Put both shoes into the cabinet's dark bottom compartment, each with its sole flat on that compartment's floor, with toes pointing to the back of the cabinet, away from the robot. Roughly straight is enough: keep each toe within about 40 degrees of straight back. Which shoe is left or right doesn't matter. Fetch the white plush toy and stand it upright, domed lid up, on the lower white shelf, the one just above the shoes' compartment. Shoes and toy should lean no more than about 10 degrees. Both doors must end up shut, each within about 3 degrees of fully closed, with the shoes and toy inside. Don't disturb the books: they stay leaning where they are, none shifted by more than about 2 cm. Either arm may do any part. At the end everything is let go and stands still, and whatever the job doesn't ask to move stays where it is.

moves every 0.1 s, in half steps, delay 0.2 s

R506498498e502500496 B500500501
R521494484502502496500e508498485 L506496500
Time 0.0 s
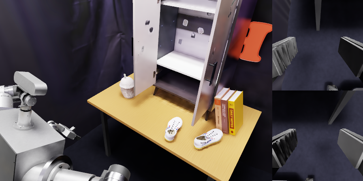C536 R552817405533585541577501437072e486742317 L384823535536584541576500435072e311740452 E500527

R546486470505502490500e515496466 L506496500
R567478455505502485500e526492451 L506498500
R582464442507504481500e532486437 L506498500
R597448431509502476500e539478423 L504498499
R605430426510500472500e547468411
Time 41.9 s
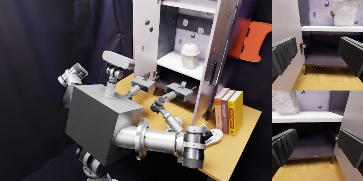C536 R592696516570512571571499430071e581721420 L535697553563496578578499437072e435735526 E500527

R447572429499490501500e516530443 L421580445507510496500
R449566428499488501500 L419582455507514496500
R452568425497488503500 L423580478507514499500
R453570424496486501500 L429574499504514499500
R454570425496484501500e526514436 L431570527504516499500
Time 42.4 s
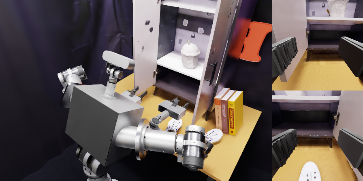C536 R578714497563514577577499437071e584730404 L513717541570488571571499429072e406737530 E500527

R454574425496486504500e529508442 L431568549504518502500
R456574427494486503500 L434556570503520503500
R456576427493484501500 L437544586501520501500
R457578428494484503500 L445522595501516504500e429400580
R456580430493486504500 L455504597500514506500e443398568
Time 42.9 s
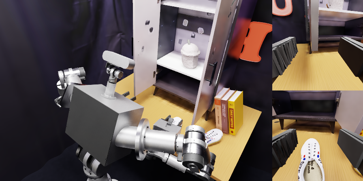C536 R565735475550518585586499449071e589734386 L495733557582487556556498417072e381718551 E500527

R463576441494488503500e514498468 L474488591498510504500
R467572452496488501500e514496479 L490478582501508504500
R479560473497492500500 L512478562501506504500
R491554490497496500500 L527480548501504504500
R499544501 L535484530
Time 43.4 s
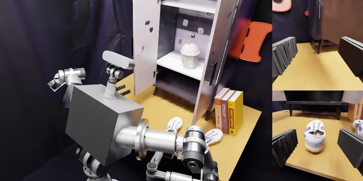C536 R556752463541522588591499458071e592735377 L491730577587491549549500413072e373700565 E500527

R504536510 L537490518
R504518507 L521494508
Re507496507 L504498502
hold
hold
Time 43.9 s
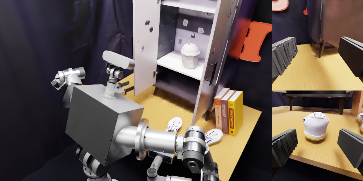C536 R557759464541522589591498459071e592735376 L498728581588491547548499412072e375698567 E500527

hold
hold
R505504517
R511508536503502503500
R516508539
R516508536
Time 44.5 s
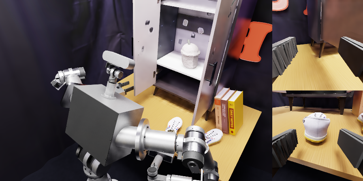C536 R558760467541522589591499458071e593734378 L498728581588491547548499412072e375698567 E500527

R515508535
R517508533
R515506529
R514506528
R508504517500502500460
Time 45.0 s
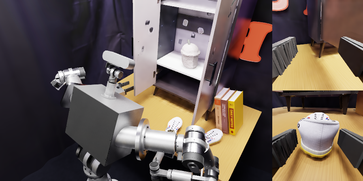C536 R562762477541522589591500458071e594733382 L498728581588491547548500412072e375698567 E500527

R501500504500502500460
R500500500500500500460
R500500500500500500460
R500500500500500500460
R500500500500500500460
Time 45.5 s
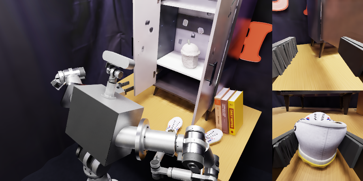C536 R563763479541522588591500458062e594733384 L498728581588491547548500412072e375698567 E500527

R500490500501500499490
R500482500503500497490
R500478500503500497490
R500474500504500499490
R500486500
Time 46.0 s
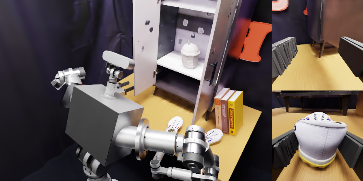C536 R563760479542520589590500457062e594733384 L498728581588491547548500412072e375698567 E500527

hold
hold
hold
R505482520503500497490
R506466540504500496490
R507444561506502495490
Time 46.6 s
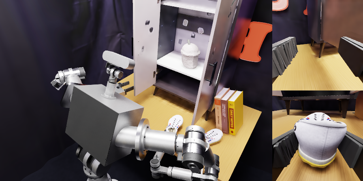C536 R564756481542518589590499457062e594732388 L498728581588491547548500412072e375698567 E500527

R504426577509502495490
R507418588510500496490
R511416595509500498490
R522426602506502497490
R531436606
